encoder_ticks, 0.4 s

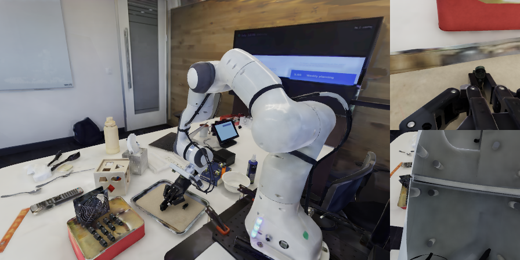R joints -11 61 -4 -112 74 119 6, 441 70 25, 0 85 -53, 100 1 0, 15. Camera -131 487 664, 65 -68 -35, -70 -71 6
1927,2739,2007,769,2895,3398,2113,15

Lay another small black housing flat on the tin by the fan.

1973,2647,1988,706,2857,3419,2142,0
